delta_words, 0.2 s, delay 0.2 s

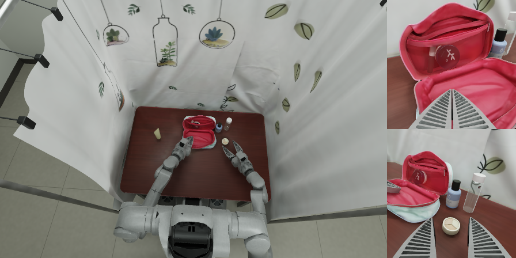R 255 1300 506, -36 40 85, 88 -16 45, 64. L 8 1345 574, 39 52 76, 89 1 -46, 0. Camera 1365, 2 90 43, 100 -2 0

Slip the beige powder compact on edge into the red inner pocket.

R right 5 down 7 near 3 cw 2 tipleft 6 open 1 L left 1 down 2 near 2 tipnear 1
